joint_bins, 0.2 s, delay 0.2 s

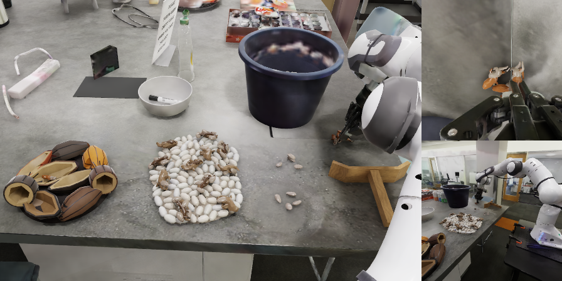R joints -28 52 10 -67 10 114 -109, 718 -201 23, 4 30 -95, -99 13 0, 6. Camera -124 199 717, 76 -1 -65, 0 -100 1

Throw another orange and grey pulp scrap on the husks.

127 109 129 114 129 123 130 0
